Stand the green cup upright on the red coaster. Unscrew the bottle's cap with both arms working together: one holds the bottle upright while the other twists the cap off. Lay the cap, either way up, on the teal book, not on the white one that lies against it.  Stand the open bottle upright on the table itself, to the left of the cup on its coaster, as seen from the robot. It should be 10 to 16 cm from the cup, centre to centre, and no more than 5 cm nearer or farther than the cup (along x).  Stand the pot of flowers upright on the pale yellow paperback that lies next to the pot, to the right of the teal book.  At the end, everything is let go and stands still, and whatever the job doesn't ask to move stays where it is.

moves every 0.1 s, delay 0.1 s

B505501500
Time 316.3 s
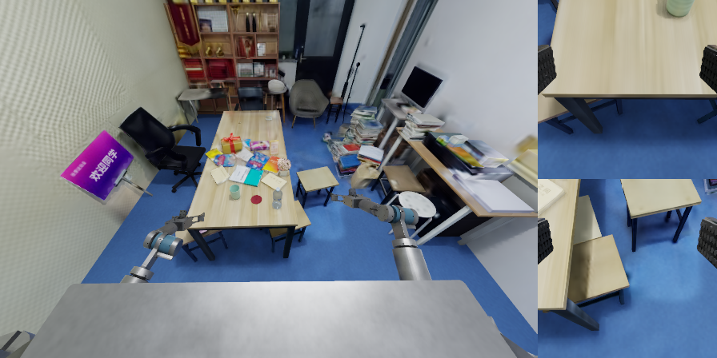C547 R599686398497566575600501502092e605640254 L401706379498570571600499504092e399643237 E500547

R500503498 B510502500
R500503498 B515504500
R500502499 B518505500
B519506500
B519506501
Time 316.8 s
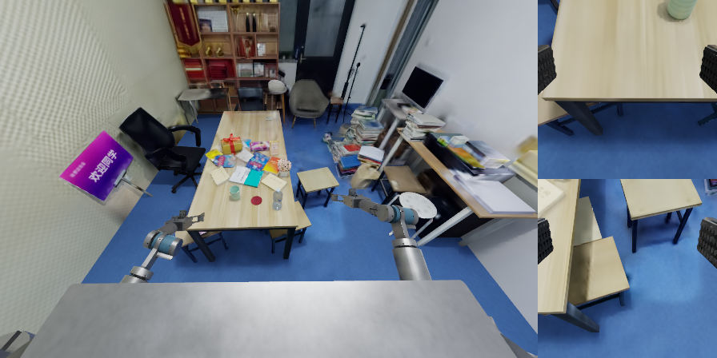C546 R595683396497566575600501503092e603637252 L398703375497570571600499505092e397640232 E500547

B519506500
B519505500
B519505500
B519505500
B519506501
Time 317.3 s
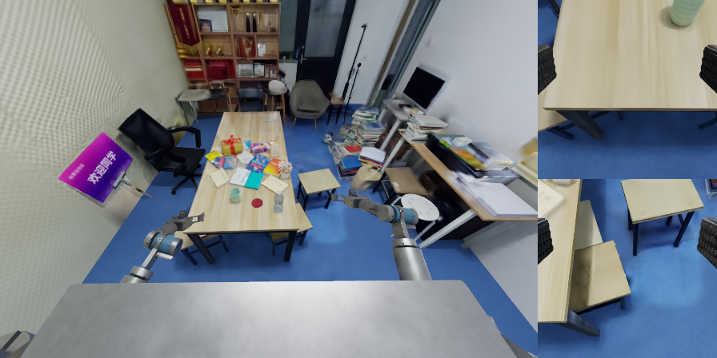C547 R595682400498566575600501501092e600636255 L397701382499570571600499503092e394638240 E500547

B519506501
B519506500
B519506500
B519506500
B519506500
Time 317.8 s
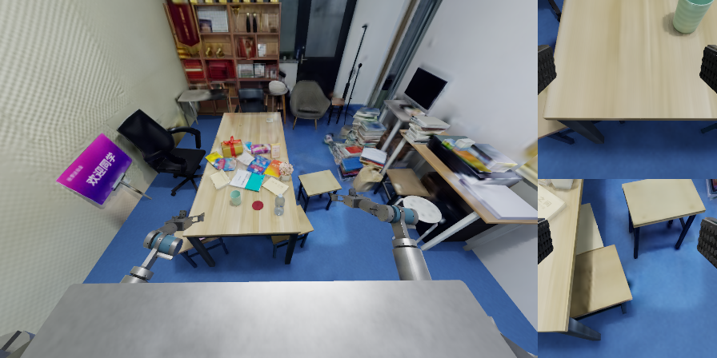C547 R596687396499566575600501501092e600641251 L397707379499570571600499503092e393644236 E500547

B519506500
B519506501
B519505501
B519505500
B519505500
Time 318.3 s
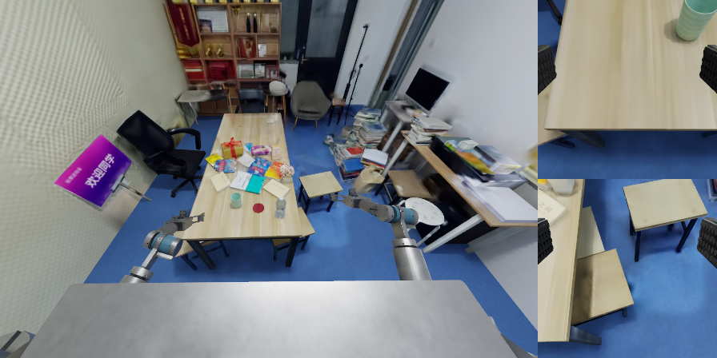C546 R597686401496566575600501503092e605640256 L399706378497570571600499505092e399642236 E500547

B519506500
B519506500
B519506500
B520506501
B520506501
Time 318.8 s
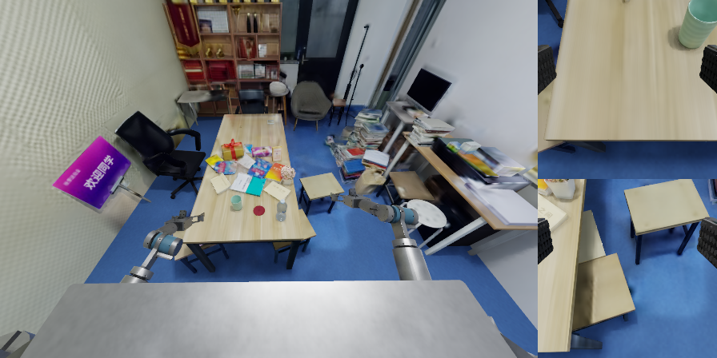C546 R598684399498566575600501502092e604638255 L400704380498570571600499504092e398641237 E500547

B520506501
B519506500
B519506500
B519505500
B519505500
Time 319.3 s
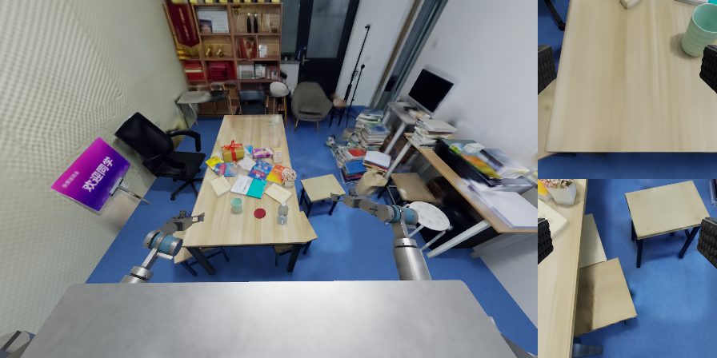C547 R598687399497566575600501503092e605641254 L400707377497570571600499505092e399644235 E500547

B519505501
B519506500
B519506500
B519506501
B519506501
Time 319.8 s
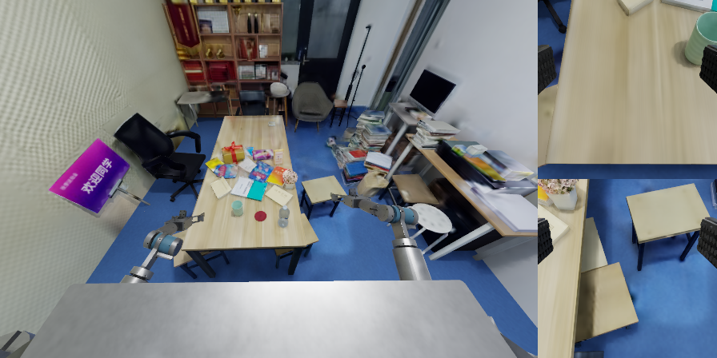C547 R597687399497566575600501502092e603641254 L398707379498570571600499504092e397643236 E500547

B519506500
B519506500
B519506501
B519505500
B519505500
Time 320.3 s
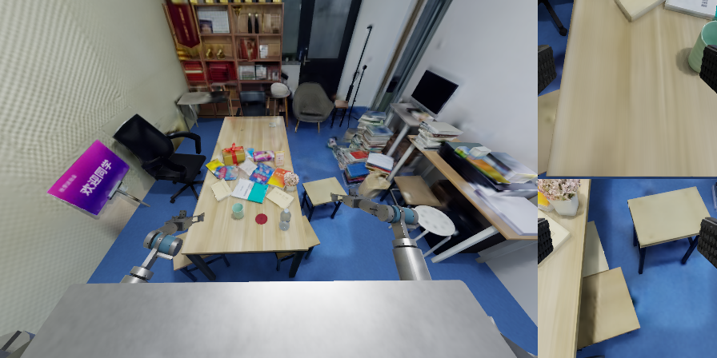C546 R598683401497566575600501503092e605637257 L400702380497570571600499505092e399639238 E500547

B519505501
B519506501
B519506500
B519506500
B520506500
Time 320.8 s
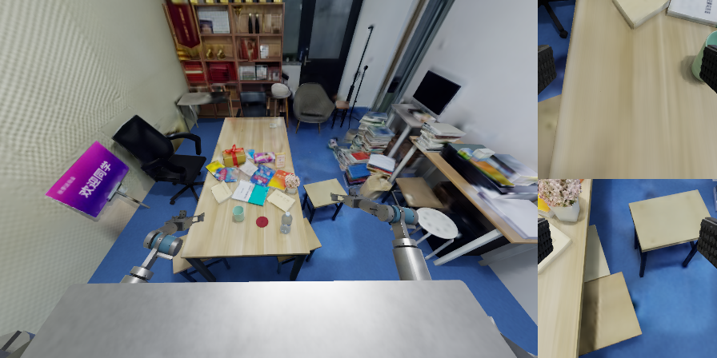C547 R598687397498566575600501501092e603641252 L400706379499570571600499503092e397643236 E500547

B520506501
B520506501
B519506500
B519506500
B519505500
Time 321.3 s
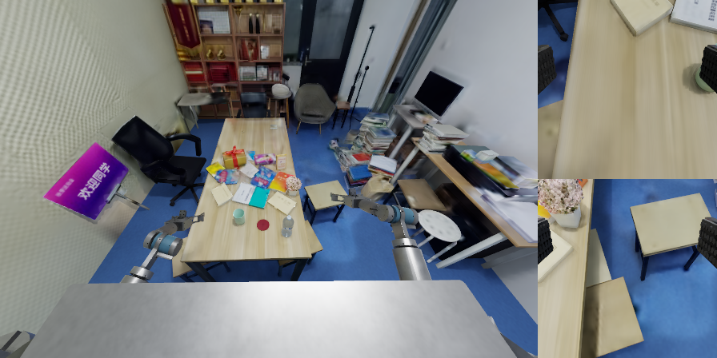C547 R593687399497566575600501502092e599641254 L394707379498570571600499504092e393643236 E500547

B519505500
B519505500
B519506501
B519506501
B519506500
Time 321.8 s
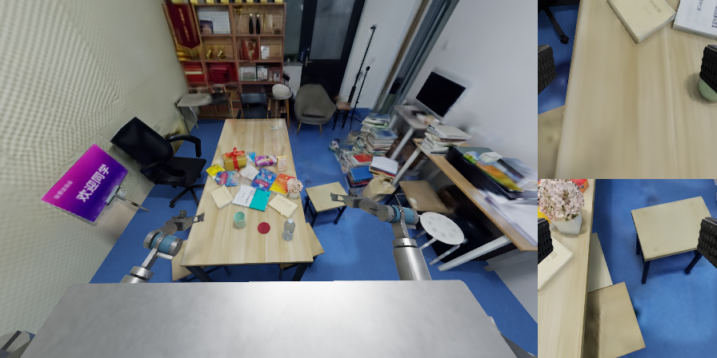C547 R597689397498566575600501501092e602643252 L399708379499570571600499503092e395645236 E500547

B519506500
B519506500
B519506500
B519506501
B519505501
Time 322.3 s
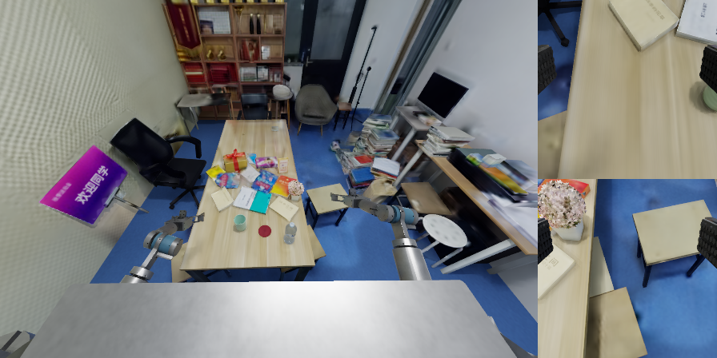C547 R593687400498566575600501501092e598641255 L395706381498570571600499503092e392643239 E500547

B519505500
B519505500
B515504500
B510504500
B505503500
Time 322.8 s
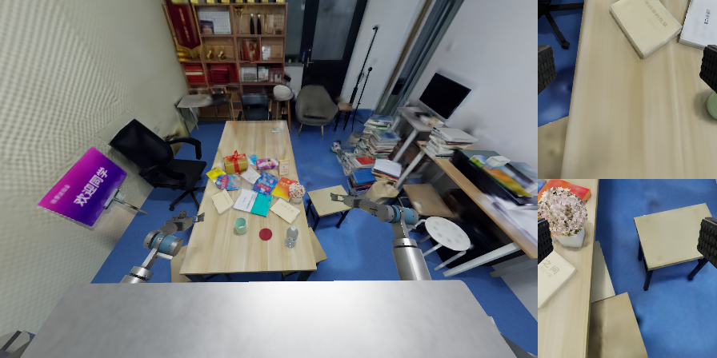C547 R591687394497566575600501502092e598642249 L393707374498570571600499504092e392644231 E500547

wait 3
L500502501e501500501
L499508504500501501500e504500504
L498516508499503502500e508500509
L499522512499504502500e512500514
L502528514500504502500e516500516
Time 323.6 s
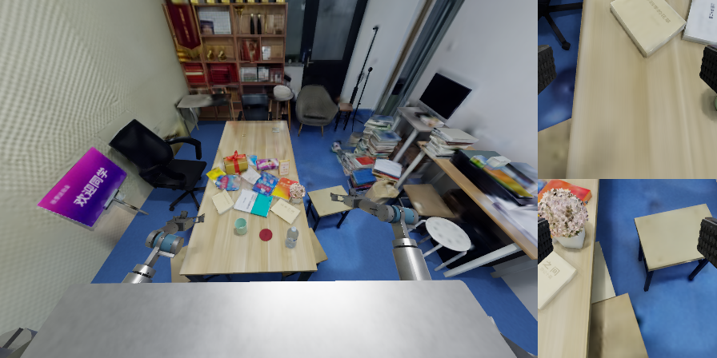C547 R592687394497566575600501502092e598642249 L393713376499571571600502500092e395644235 E500547

L505533514500504502500e519499519
L509536513499505501500e521497522
L516539512499506500500e523496525
L524540510500506500500e524494526
L533538507500506499500e525492525
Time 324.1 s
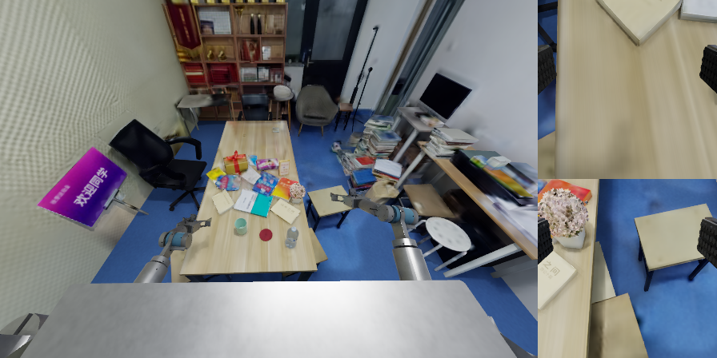C547 R592687394497566575600501502092e598642249 L399734382504572570599505489092e406642246 E500547

L541536503500506498500e526491525
L548532501500505497500e525489525
L554527498500505497500e524488523
L557521496501505498500e523488521
L557517493501505497500e521488518
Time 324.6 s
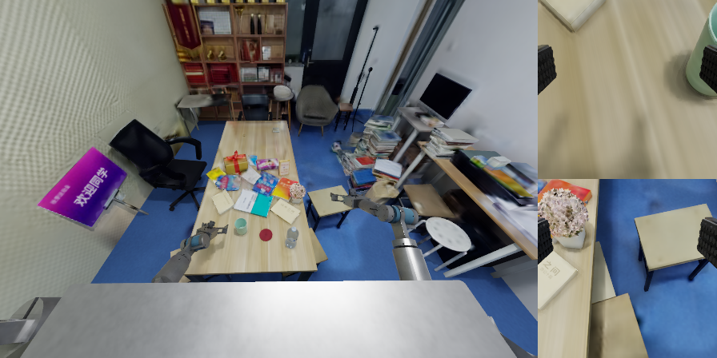C547 R592688394497566575600501502092e598642249 L425751381514571569597502478092e418637258 E500547

L554512493500505498500e518489516
L545506494500502497500e514490512
L536503495501503499500e511493508
L521501497e506495505
L508500500e502498502
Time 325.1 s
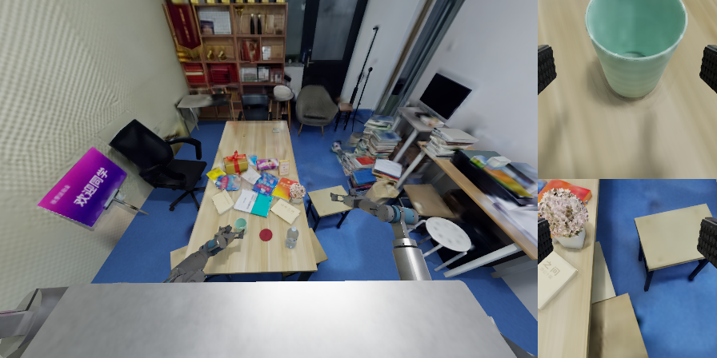C547 R592688394497566575600501502092e598642249 L445755378520571568596500472092e425633264 E500547

hold
hold
hold
hold
L500505503505501499500
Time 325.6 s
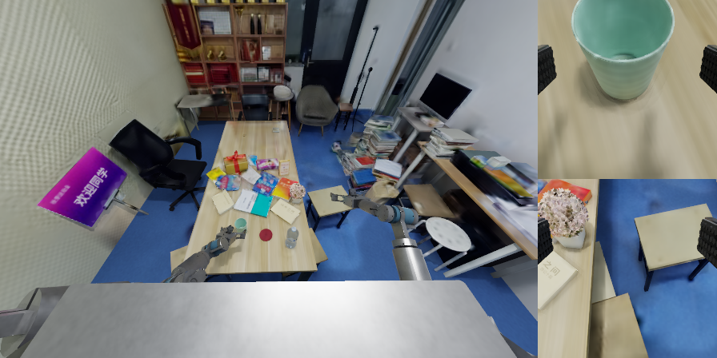C547 R592688394497566575600501502092e598642249 L447755378520570568596499472092e425633265 E500547

L501510505509501497500
L494511503508500498500
R500502500 L501513503509500498500
L502512507510500497500
R500498500 L500510507509501498500
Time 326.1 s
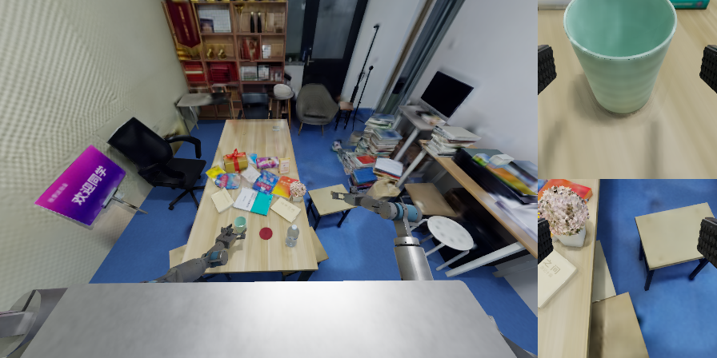C546 R592684399498566575600501502092e598644256 L450755387525557578596499470092e415637275 E500547

R501496500 L499508508508500499500
R501493500 L501508503505500498500
R500492499 L501507505505500498500e492519506
R500492499 L501506504505500499500e491518506
R500492500 L499508503505500499500
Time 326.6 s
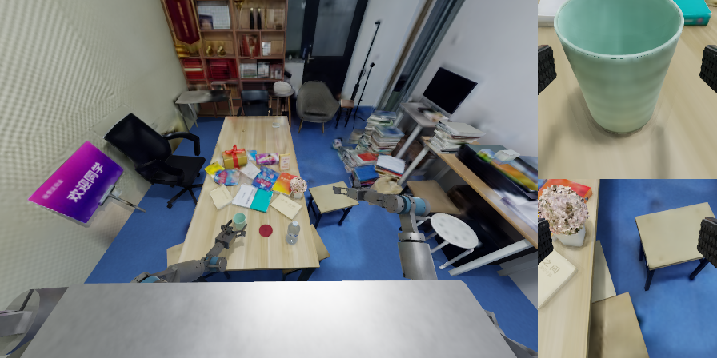C547 R601674396497566575600501503092e608643256 L458747387526547585596500471092e422636273 E500547

R500492499 L501507505506500498500
R500493499 L501506505506500498500
R500494500 L502506506506500498500e500519506
R500492500 L501506504505500498500e499518505
R500492499 L503504505506500498500e494522501
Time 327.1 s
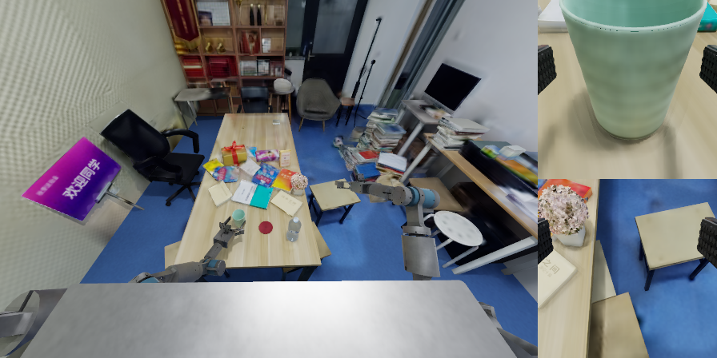C548 R596665394497566575600501502092e603642258 L453740388527538588596499471092e415637272 E500547

R500492499 L501507506504500499500
R500493499 L503508508503500499500
R500492499 L503506509503500499500
R500492500 L502504506
R500492500 L501502502501500500495
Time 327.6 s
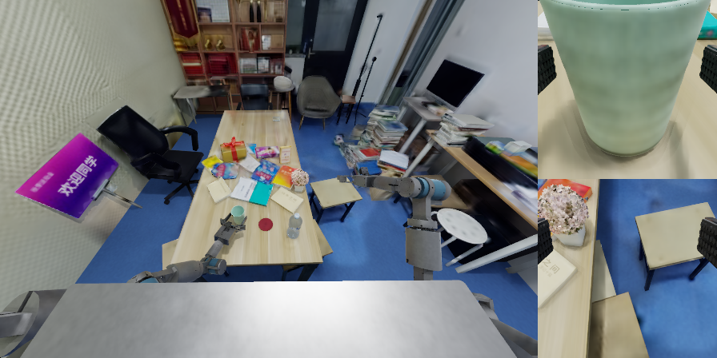C546 R592653396498566575600501502092e599637265 L450730394528531591596499471092e410633275 E500547

R500492499 L501499502501500500495
R501494499 L500501500500500500490
R500496500 L500501500500500500490
R500497500 L499501500500500500490
R500498500 L499501500500500500490
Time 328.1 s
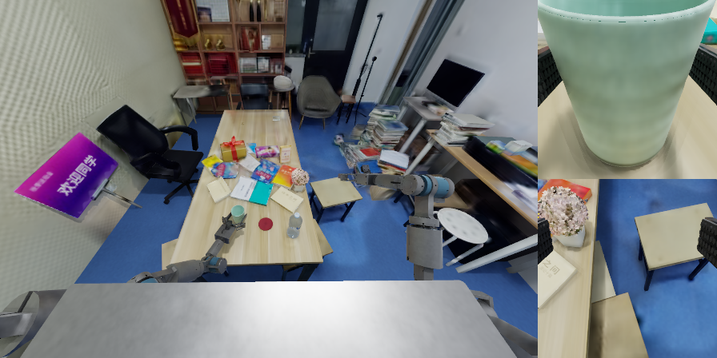C547 R594654397497566575600501503092e602640267 L452733394527531591596500472077e412638274 E500547

L501499500500500500490
L500500500500500500490
L499501499500500500495e499498504
L500500500500500500495e500497505
L500483500500500500495e472520458
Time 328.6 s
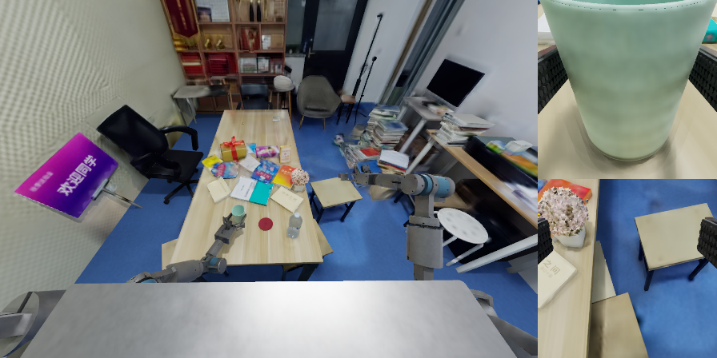C547 R594654397497566575600501503092e602640267 L452733394527531591596500471075e411638272 E500547

L500465501500500500505
L496474496e476519449
L498490494e491506480
L504500496
L506501497
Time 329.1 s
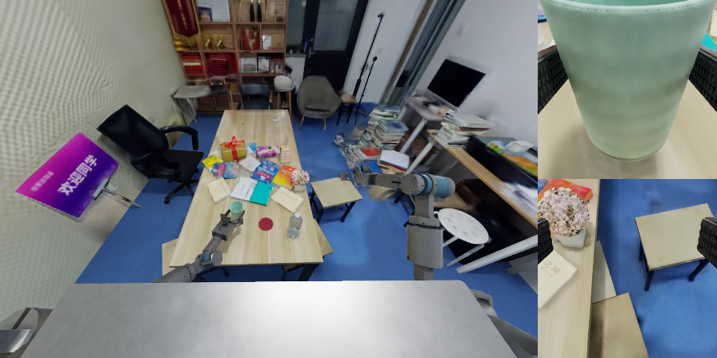C547 R594654397497566575600501503092e602640267 L451724395526530592596501472075e404645257 E500547

L507501497
L506500497
L506500497
L504500498
L502500499
hold
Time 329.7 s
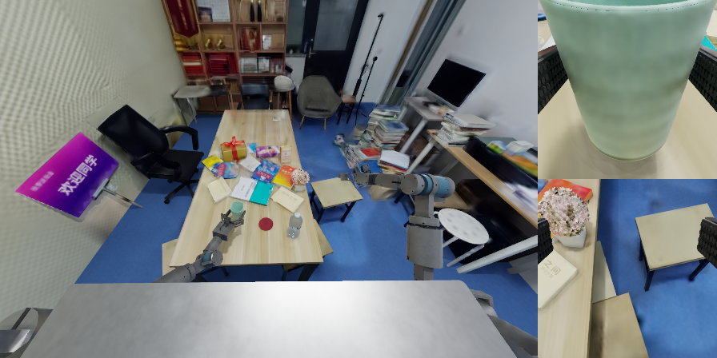C547 R594654397497566575600501503092e602640267 L452724395527531591596500472075e404645258 E500547

hold
hold
L514501498500502500500e504499504
L547504493499507499500e514496513
L580504486499513499500e525492521
L593498482501516500500e531489524
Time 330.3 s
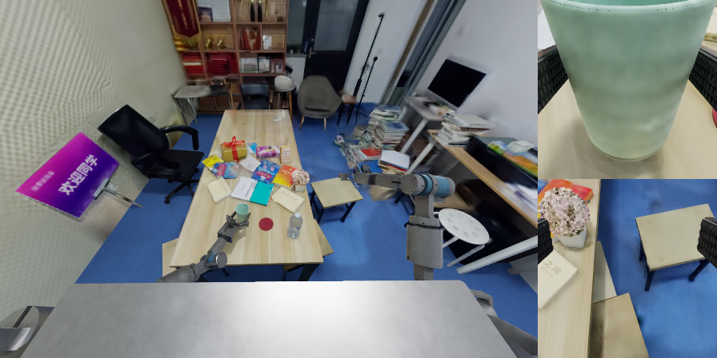C547 R594654397497566575600501503092e602640267 L470726391536532588593498462075e408643261 E500547

L583494482501514501500e529488522
L554494489501510501500e520491515
L522496496501504500500e510495507
L505498499
hold
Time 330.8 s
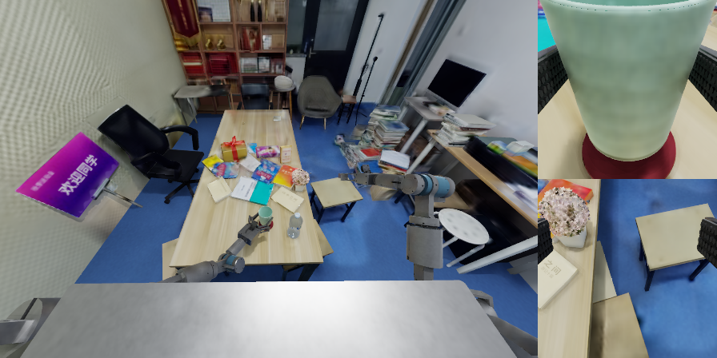C547 R594654397497566575600501503092e602640268 L495724386549530582586500449075e418639269 E500547

hold
hold
L501506501
L502512502
L504506504
L502511502
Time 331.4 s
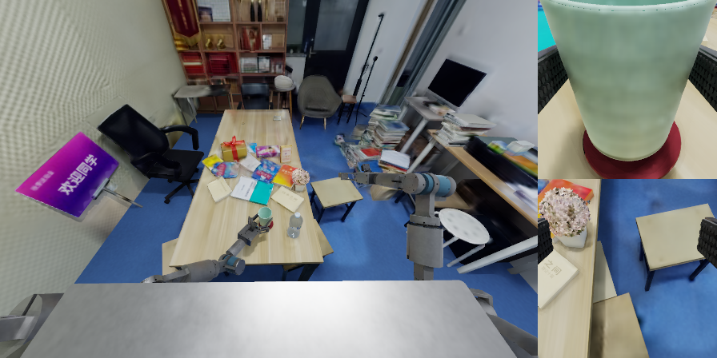C547 R594653397497566575600501503092e602641268 L494728386548531582586499450075e421638273 E500547

L502510502
L501512501
R501498500 L500506500500500500520
R500497500 L500502500500500500520
R500496499 L499502499499500499515e503496506
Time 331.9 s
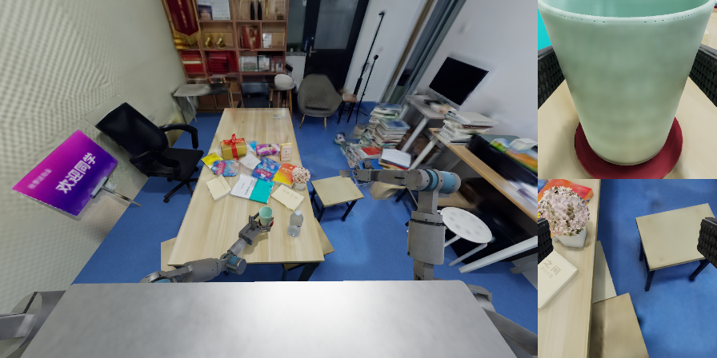C546 R599644400497566575600501503092e607634273 L500721389548530582586500449090e428631277 E500547

R500496499 Le503495506
R500497500 Le505496503
Le507497501
Le507497501
L494486489e467526455
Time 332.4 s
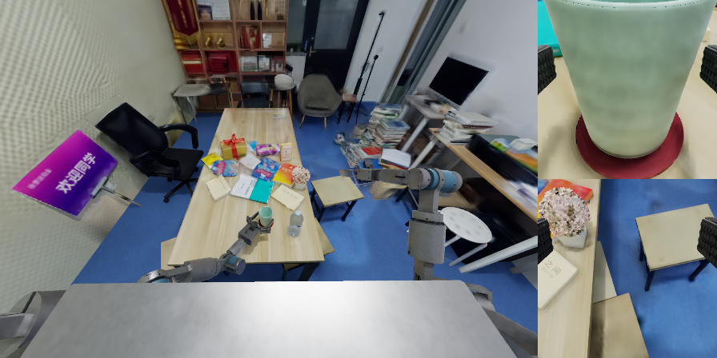C546 R599643400497566575600501503092e607634274 L500722389548531582586499450092e426632274 E500547

L487472479e454537423
L475467472e465531412
L476465469e490517417
L483469469
L488470470
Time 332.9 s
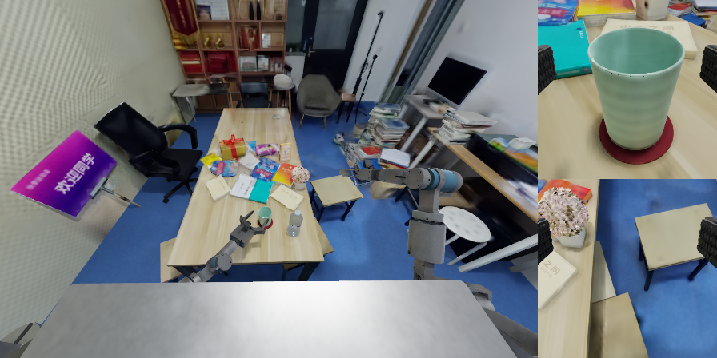C546 R599643400497566575600501503092e607634274 L491705377548531582586500450092e417642243 E500547

L495482482
L502497493
L505499498
L504498499
L504498499
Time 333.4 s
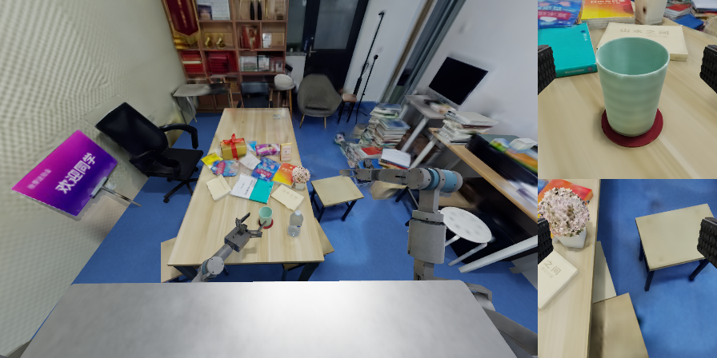C546 R599643400497566575600501503092e607634274 L489700373548531582587500450092e422642230 E500547

L505499499
L503499500
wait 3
L508499498500502500500e500501502
L528494496500507500500e499501509
L550489491498513500500e498502518
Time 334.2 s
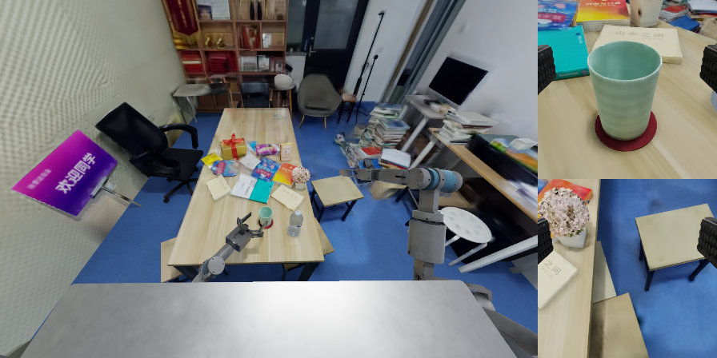C546 R599643400497566575600501503092e607634274 L493699373550531581585498448092e422642232 E500547

L561489486497518501500e498501524
L561493482497519505500e497501528
L552497480495516505500e497500528
L539502482497514509500e497499525
L525504487497510508500e498499521
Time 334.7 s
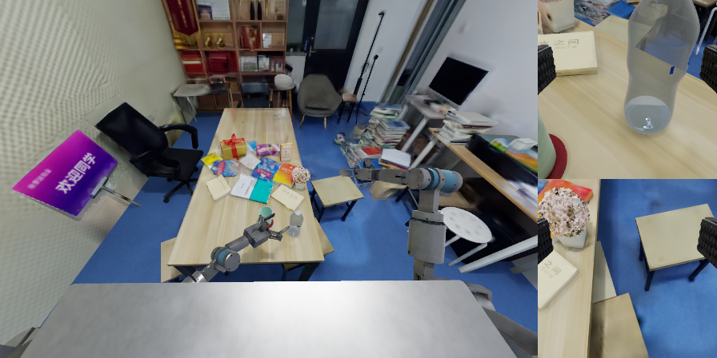C546 R599643400497566575600501503092e607634274 L523696364570539560566497425092e421642243 E500547

L513503494500506506500e499499513
L504502498e499500505
hold
hold
hold
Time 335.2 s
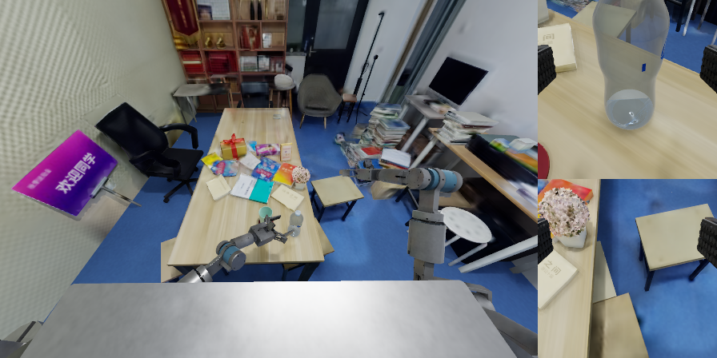C546 R599643400497566575600501503092e607634274 L527697362571545554561500421092e420641249 E500547

hold
L505503503
L509506505
L509505505
L509505506
L510505506e501497516
L509504506e499497516
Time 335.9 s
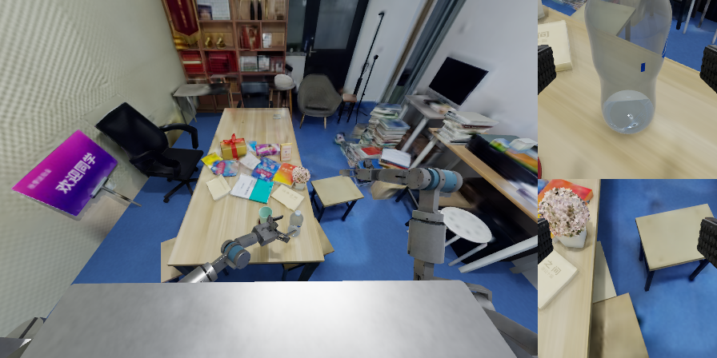C546 R599643400497566575600501503092e607634274 L532700364571545554561498421092e423640253 E500547

L508505506501501501492
L508505506500501500492
L508503505500500500494
L506503504
L506503503
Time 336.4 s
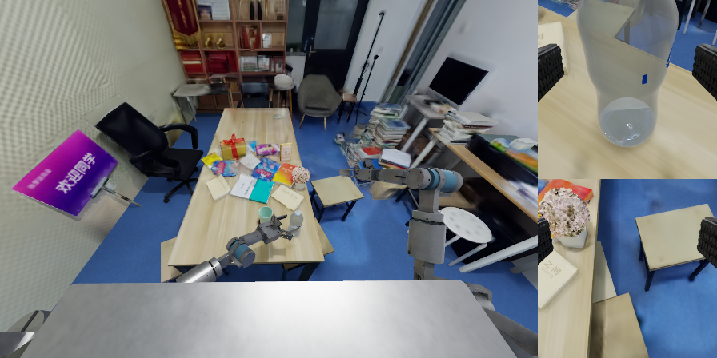C546 R599643400497566575600501503092e607634274 L536703366571545554561499420085e424639259 E500547

L505504504e499497511
L505503504e499497512
L504502504
L504502503
L504502502
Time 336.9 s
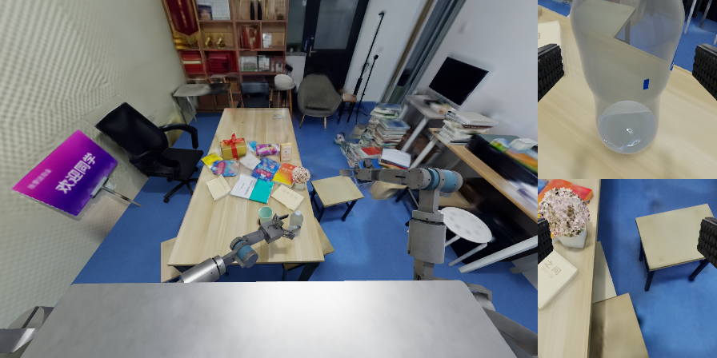C546 R599643400497566575600501503092e607634274 L538705368571546554561500420085e426637263 E500547

L503501502
L502501502
L502502502
L503502502
L503502502
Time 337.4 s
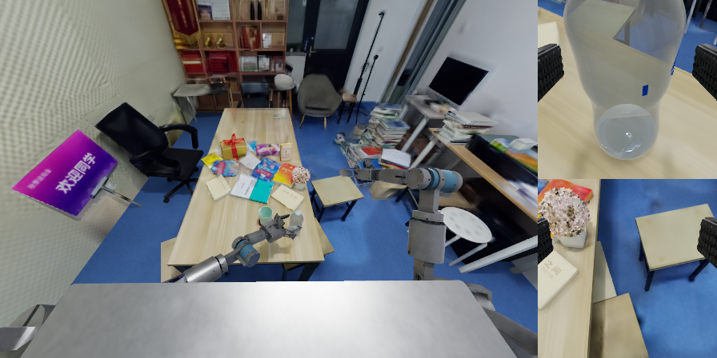C546 R599643400497566575600501503092e607634274 L539705369571546554560500420085e427637264 E500547

L503502502
L503501503e499498508
L503501503e499498508
L503501502
L502502502
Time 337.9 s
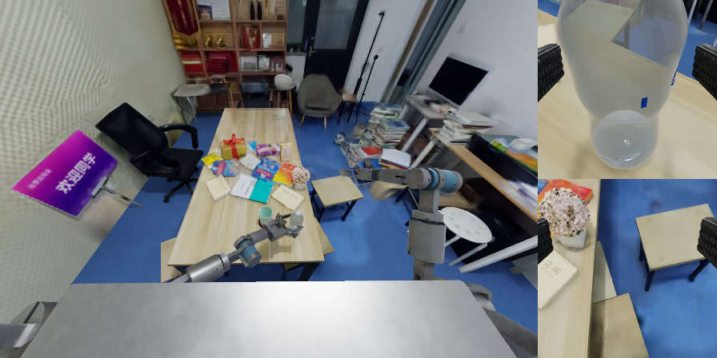C546 R599643400497566575600501503092e607634274 L541706370571546554561500420085e428635267 E500547

L503502502
L502501501500501499467
L500500500500501499467
L499500501500500500478e502501498
L500501500500500501487e504501496
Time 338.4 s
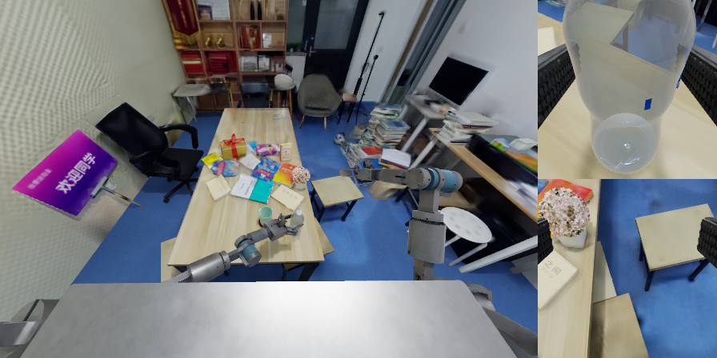C546 R599643400497566575600501503092e607634274 L541705372572544554560501420065e428634269 E500547

L500501500499499499487
L500500500500500500487
hold
hold
hold
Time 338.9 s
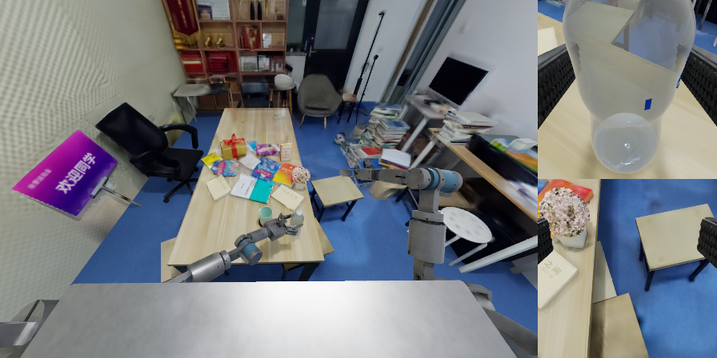C546 R599643400497566575600501503092e607634274 L542705371572545554560500420065e429634269 E500547

hold
hold
R496504500499500501500e498500502
R486514502495502505500e493498508
R473527502490504509500e487494516
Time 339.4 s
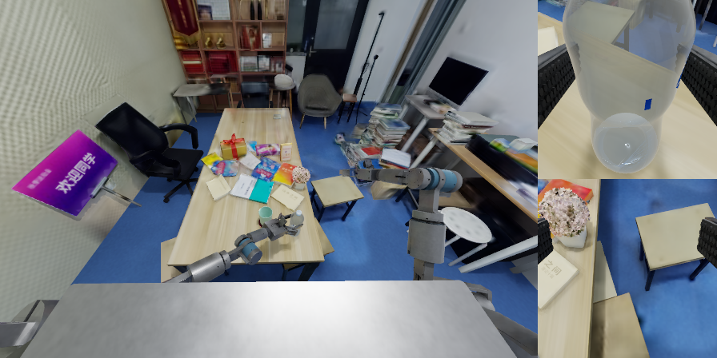C546 R598644400497567574600503502092e606633275 L542705371572545554560500420065e429635269 E500547

R458535501486504512500e481491522
R445540497482505514500e475487528
R436541492478507513500e471483531
R432538484476507510500e469479533
R434532477476508507500e468476531
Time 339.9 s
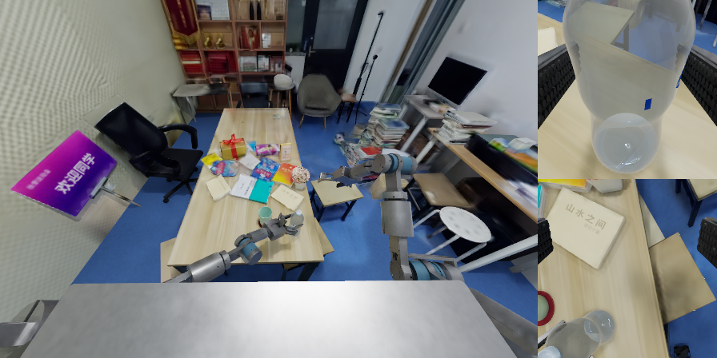C546 R568666396486588545595525482092e593625289 L542705371572545554560500420065e429635269 E500547

R439526470476508503500e467474528
R448519466478508499500e468473525
R459512464480509496500e471473521
R470507466483508494500e475475518
R481502471487506493500e479478513
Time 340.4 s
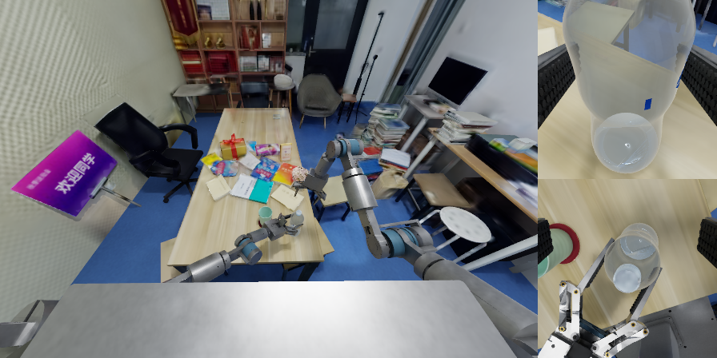C546 R544677377493599510590511458092e578613301 L542705371572545554560500420065e429635269 E500547

R489500478491505494500e484483509
R494499487495503496500e491490505
R498499496e496495503
hold
hold
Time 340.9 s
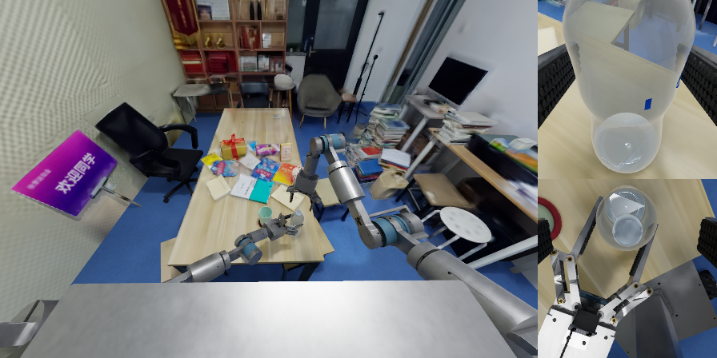C546 R541676371499600501588501453092e573607304 L542705371572545554560500420065e429635269 E500547

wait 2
R499504498
R499507496
R499508495
R499506497
R500506498500500500460
R500506499500500500460
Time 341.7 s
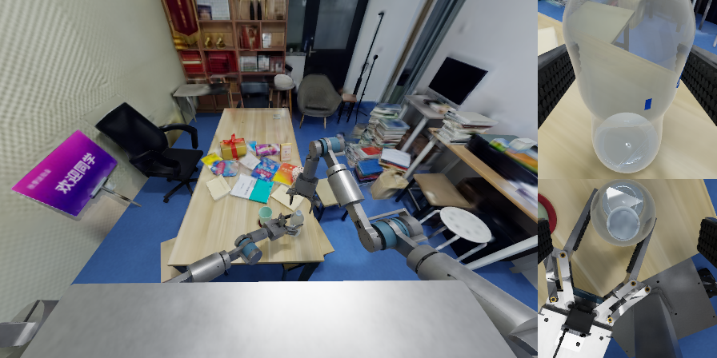C546 R541679369499600500588501453082e573609302 L542705371572545554560500420065e429635269 E500547

R500506499500500500461
R499505499500500500480
R500505498
R500504499
R500504500
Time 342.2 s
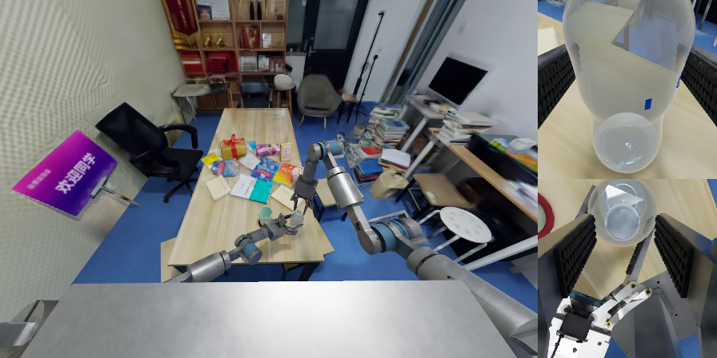C546 R540682368499600500588501453041e573610301 L542705371572545554560500420065e429635269 E500547

R500504500
R500505499
R500505499
R500505500
R500505500
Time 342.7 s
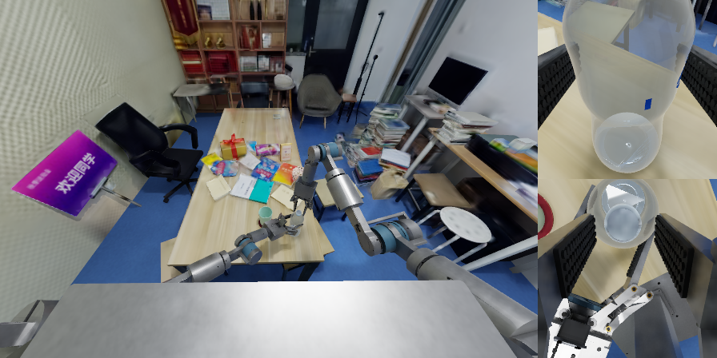C546 R540684368499600500588501453041e573611301 L542706371572545554560500420065e429635269 E500547

R500504500
R500503500500500500460
R500501500500500500460
R500500500500500500472
R500500500500500500476
